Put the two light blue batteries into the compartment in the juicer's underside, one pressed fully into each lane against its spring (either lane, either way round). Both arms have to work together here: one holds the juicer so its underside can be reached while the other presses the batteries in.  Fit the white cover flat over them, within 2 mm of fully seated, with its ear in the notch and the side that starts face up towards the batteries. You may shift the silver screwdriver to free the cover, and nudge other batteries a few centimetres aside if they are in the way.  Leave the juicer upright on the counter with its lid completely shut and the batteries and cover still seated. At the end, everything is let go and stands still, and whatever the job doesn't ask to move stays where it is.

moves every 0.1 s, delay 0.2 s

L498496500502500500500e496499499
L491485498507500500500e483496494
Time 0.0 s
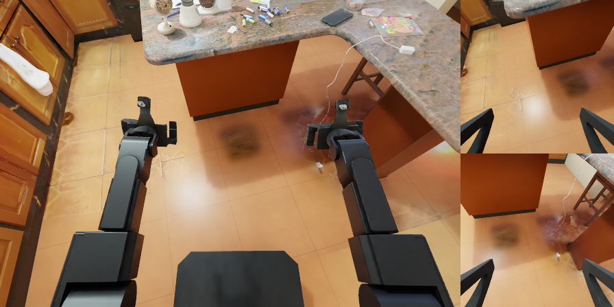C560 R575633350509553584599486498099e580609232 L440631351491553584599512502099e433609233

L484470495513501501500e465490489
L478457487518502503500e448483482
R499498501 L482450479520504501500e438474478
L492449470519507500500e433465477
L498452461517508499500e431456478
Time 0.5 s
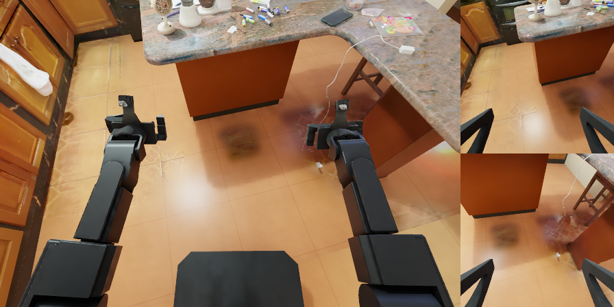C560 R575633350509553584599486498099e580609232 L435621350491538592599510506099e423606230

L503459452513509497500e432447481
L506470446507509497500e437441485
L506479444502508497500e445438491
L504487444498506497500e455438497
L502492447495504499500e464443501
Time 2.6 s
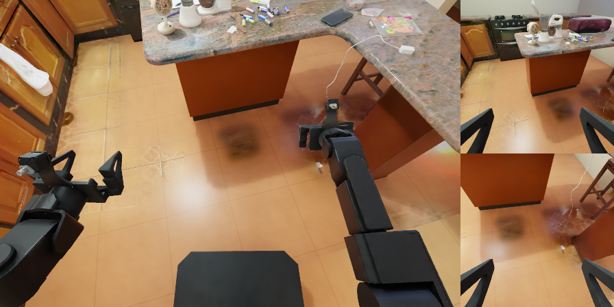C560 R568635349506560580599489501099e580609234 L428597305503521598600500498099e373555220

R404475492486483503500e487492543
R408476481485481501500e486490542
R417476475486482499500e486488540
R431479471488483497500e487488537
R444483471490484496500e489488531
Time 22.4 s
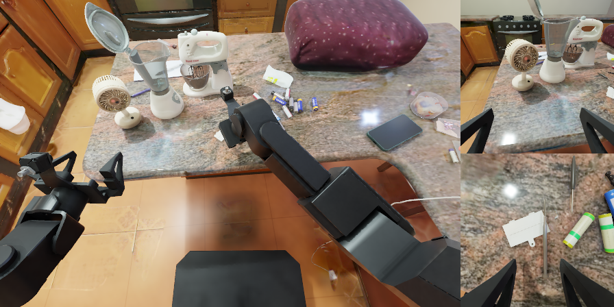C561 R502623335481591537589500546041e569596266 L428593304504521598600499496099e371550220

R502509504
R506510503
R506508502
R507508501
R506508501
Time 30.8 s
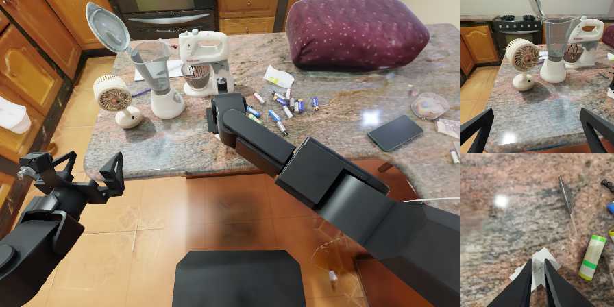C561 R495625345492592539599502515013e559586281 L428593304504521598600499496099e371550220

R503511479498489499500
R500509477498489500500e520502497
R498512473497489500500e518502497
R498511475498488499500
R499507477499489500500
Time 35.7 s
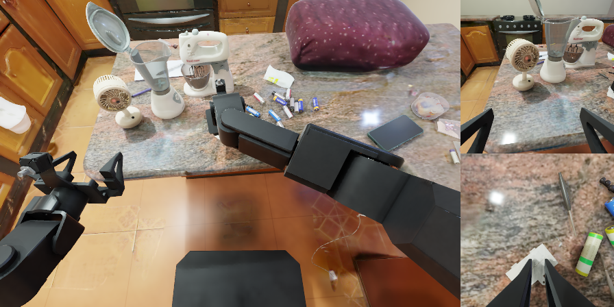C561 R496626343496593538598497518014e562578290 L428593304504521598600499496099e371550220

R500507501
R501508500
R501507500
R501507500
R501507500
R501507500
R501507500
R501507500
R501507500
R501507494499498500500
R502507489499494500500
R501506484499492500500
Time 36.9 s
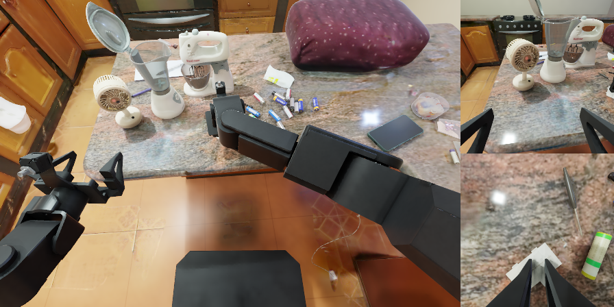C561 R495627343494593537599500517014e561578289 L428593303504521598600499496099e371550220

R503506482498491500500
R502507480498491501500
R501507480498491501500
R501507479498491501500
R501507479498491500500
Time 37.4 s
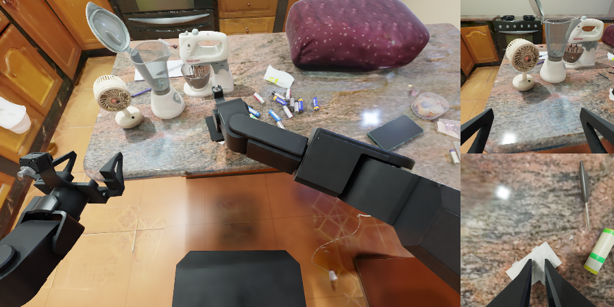C561 R495627340489592537595499530014e566578289 L428593304504521598600499496099e371550220

R502507479498491501500
R501507479498491501500
R502507479499491500500
R502507479499491500500
R502507478498491501500
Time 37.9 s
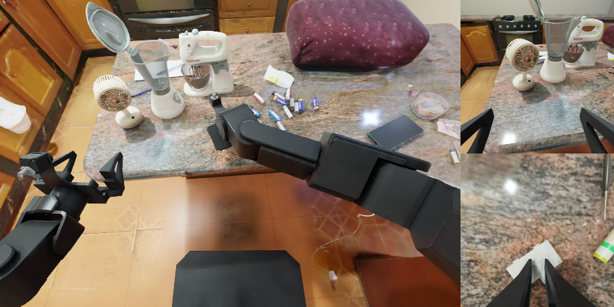C561 R495627333483592534588499547014e572578287 L428593304504521598600499496099e371550220

R502507478498491501500
R502507479498491500500
R501507478498491500500
R502507479498491501500
R502507479498491501500
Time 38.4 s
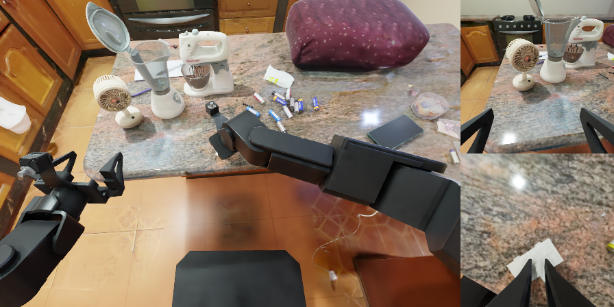C561 R495627327478592531581500559014e577578287 L428593304504521598600499496099e372550220

R503507479498491500500
R502507479498491500500
R503507480498492500500
R503507481498492500500
R503507486498495500500
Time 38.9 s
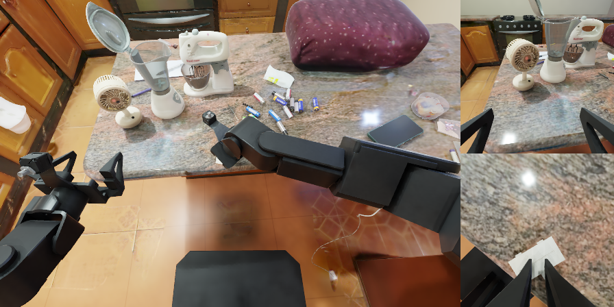C561 R494627321472592527570500572014e581577286 L428593304504521598600499496099e372550220

R503507490
R503506493
R503506493
R503507493
R503507493
R503506494
R502506494
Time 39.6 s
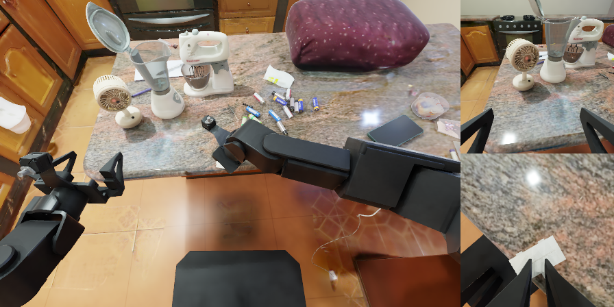C561 R495627317470592524565501576014e584576285 L428593304504521598600499496099e372550220

R502506495
R501506496
R502506496
R502506494
R502506491
R502506489
R501506489
R501506491
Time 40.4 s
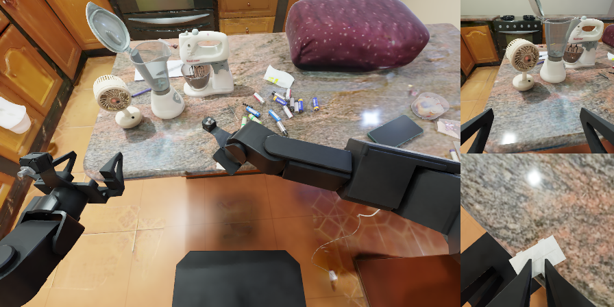C561 R495627316469592524564502577014e584577285 L428593304504521598600499496099e372550220

R502506494
R502506495
R502506496
R502506496
R502506496
R502506496
R502506496
R502498496500500499508 L507503513502493501481
R502490496500500499508 L513504526504486502481
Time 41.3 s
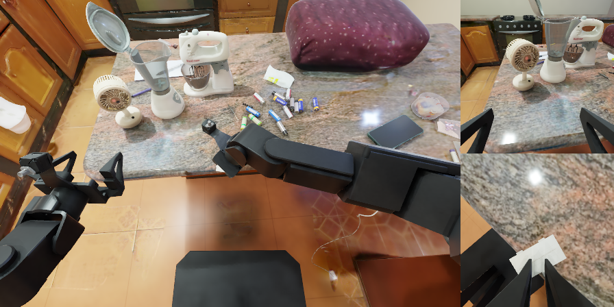C561 R495627314469592523564503577014e584577284 L428593304504521598600499496099e373553221

R502480501500500499505 L528506539506481498490
R501469507 L528510543506477500500
R507457523501503498500 L531511548506477501500
R516449540499506494500 L531514549505477502500
R526453562499510491500e503448538 L529512551505477504500e577536559
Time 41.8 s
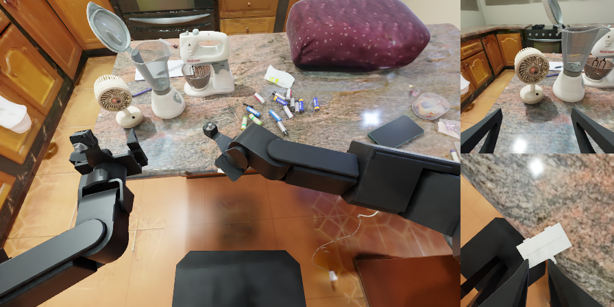C561 R497626310474595518564503577021e585577284 L433593316475514596597502525079e388576233

R534464569496512488500e501443538 L528513551505476504500e588536539
R547481576495513481500 L525522549502475502500
R548491572493515481500 L519519548502473504500
R545496568492515482500 L515519546501480503500e592511516
R538493567492514483500e468443531 L515526539498487500500e580503510
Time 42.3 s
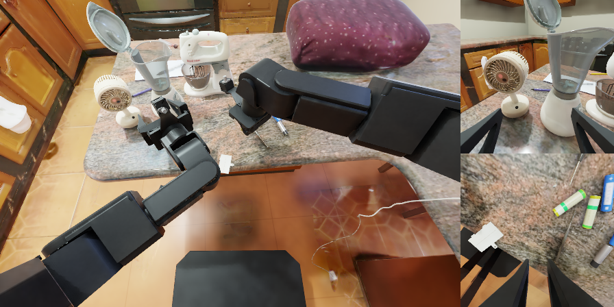C561 R512611330495600506573500568021e586557299 L450598339439503579579499561079e430596259

R532490561497511485500 L506530522496492499500
R528492554499509487500 L502527517495496499500
R514504531500506493500e471483510 L496512510498497500500
R503511518502504496500 L498506504
R496500512 L500503501
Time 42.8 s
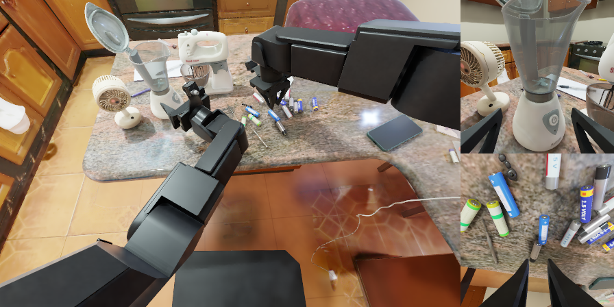C561 R533614354522596486583489554021e575538309 L458605357425499566566499575079e462596266

R493494510 L498502501
R492492508 L498502501
R492492508 L498502501
R492492508 L499501501
R492492507
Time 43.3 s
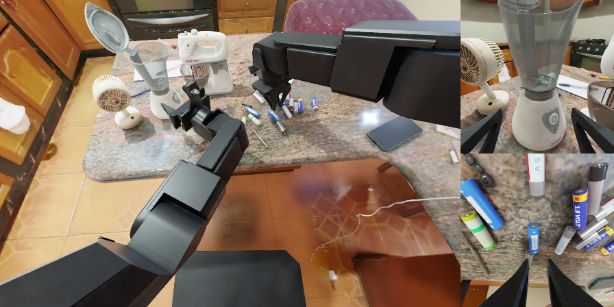C561 R535617356525596485584486552021e570538310 L457606358424500565565500576079e464596267

R493493506
R495494506
R497495505
R498496504
R499498502
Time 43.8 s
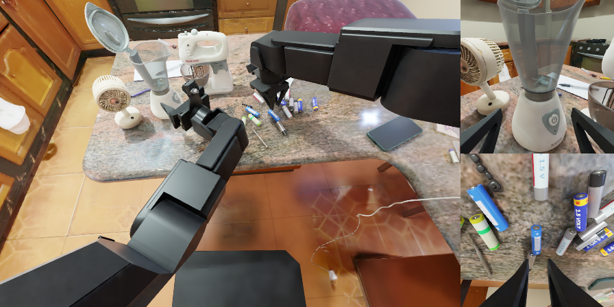C561 R533616357525596486584486553021e569537310 L457606358424500565565500576079e463596267

hold
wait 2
R499510504 L493501508
R498520507 L485501516
R499523504 L480500518
R502524498497502498500e480506500 L477500515
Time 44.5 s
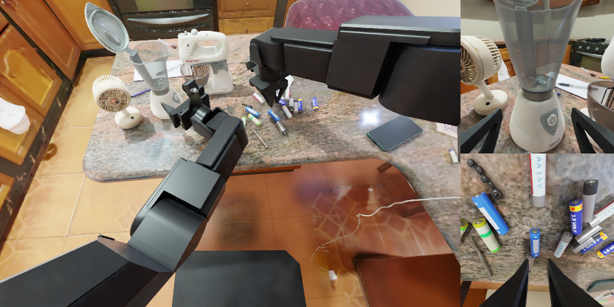C561 R532616359524596488584486553021e568537310 L457606360424501565565499576079e463595268

R505526494497501498500e484506500 L474503512
R508523495498500496500 L474503512
R506517496 L477502511
R504517494 L479501510
R503519491 L484502505
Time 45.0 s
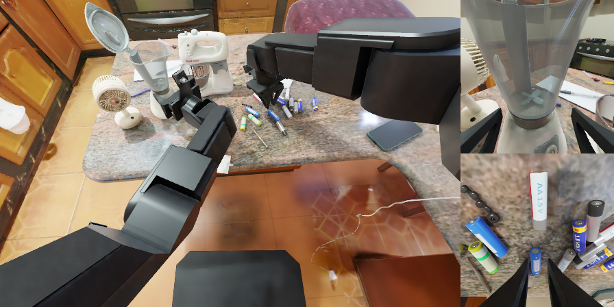C561 R531622362524596488584486552021e560538311 L450606368424501565565499576079e460592273

R502520489 L488502501e488498504
R503517490e494504499 L492502500e490499503
R503514491e495502500 L494495501501501505500
R505509495499499497500 L495496501501501503500
R503506497 L496497501501501503500
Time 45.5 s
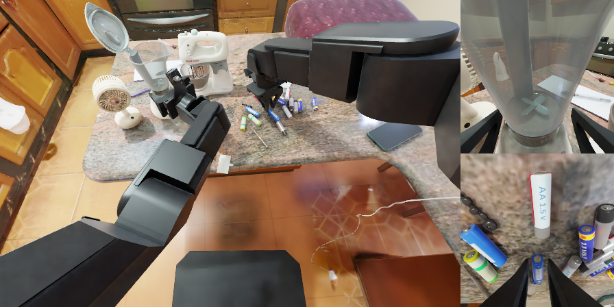C561 R531625361523596486585487551021e558539311 L446607370424503565565498576079e458591276

R503505497 L495500499
R501506496 L498501499
R500505497
R500503498
R500502499
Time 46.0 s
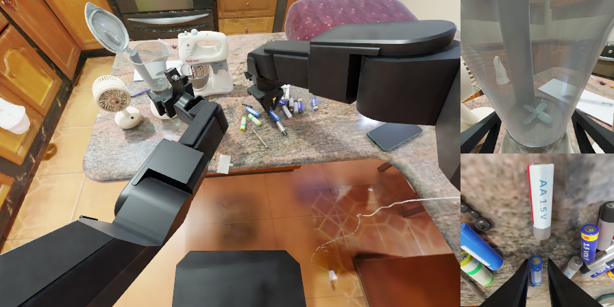C561 R532626360525596487584485552021e557539311 L445606370424500565565500576079e457590276

R499502499
R499502499
R500502499
R499502499
R499502499
R500502499
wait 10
R501502498
R501503497
R500503497
R500502497
R501502498
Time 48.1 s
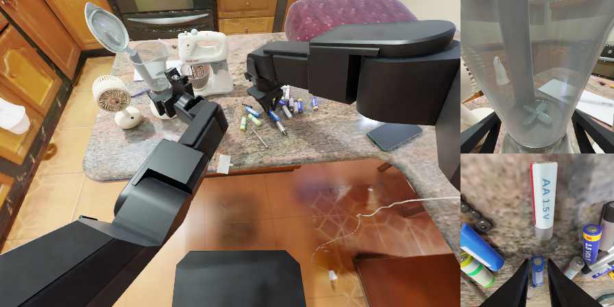C561 R532627360525596487584485552021e557539311 L445606370424500565565500576079e456590276

hold
R502501500
R502501500
R503501500
R502501500
hold
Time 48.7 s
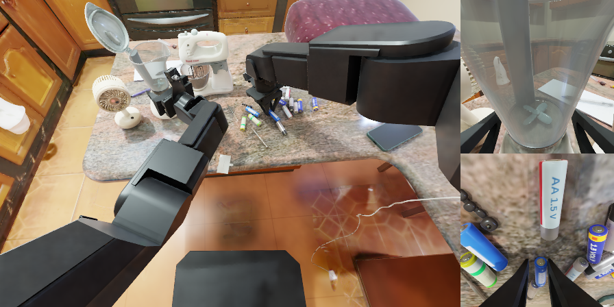C561 R531627359525596486584486553021e557539311 L445606370424500565565500576079e456590276

hold
hold
R499501500500500500480 L500501500500500500460
R499501500500500500479 L500501500500500500460
R500501500500500500488 L500501500500500500460
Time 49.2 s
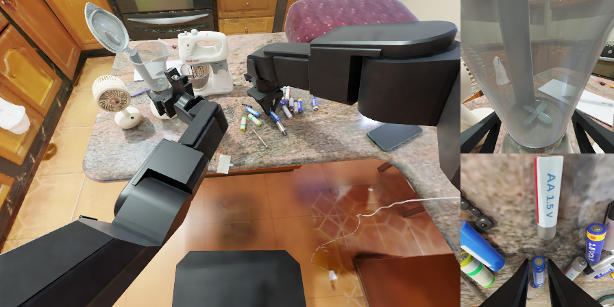C561 R532627359525596486584486552017e558539311 L445606370424500565565500576072e456590276

R499501500500500500488 L500501500499500500460
R499501500500500500488 L500501500500500500460
L500501500500500500460
hold
hold
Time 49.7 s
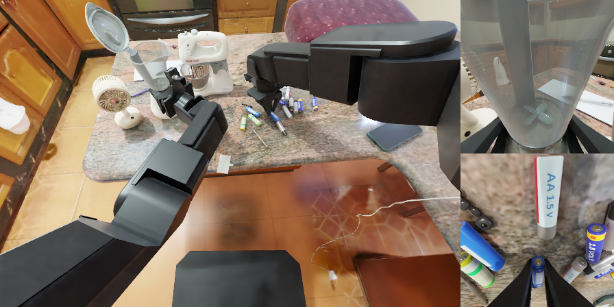C561 R532627359525596486584486552013e558539311 L445606370424500565565500576058e456590276

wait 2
R501492500 L501488500
R501483500 L501475500
R499476501 L504464501501502503490
R499469505502499502490 L506458500501504506490
R497459502505499504490 L516453496495510512490
R495454495506499506490e530459504 L523447492491515518490
R492443486507498508490e537450501 L528445490489520524490e441475511
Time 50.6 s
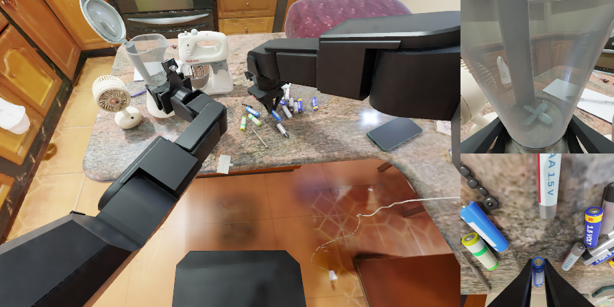C561 R532622357526596486584485552013e563535311 L446599367424505565565509575058e448588278

R494432484510496505490 L529455484484520525490e449494488
R490430477510495508490 L520473478485514523490
R488431474509496509490 L516478479491513524490
R483428475510496510490e528451488 L515481485491513526490e470496487
R480426478512496511490e522450487 L518479486492513526490e473495488
